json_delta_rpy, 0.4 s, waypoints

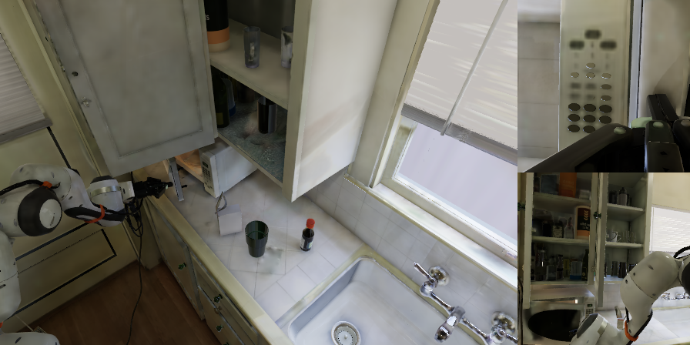R 732 216 137, 87 -40 -28, 41 91 -1, 0. Camera 107 -622 1098, 63 39 -68, 53 -85 0

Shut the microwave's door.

{"arm": {"position": {"x": 64.7, "y": -28.4, "z": 0.0}, "rotation": {"roll": -1.5, "pitch": -5.1, "yaw": -2.8}}}
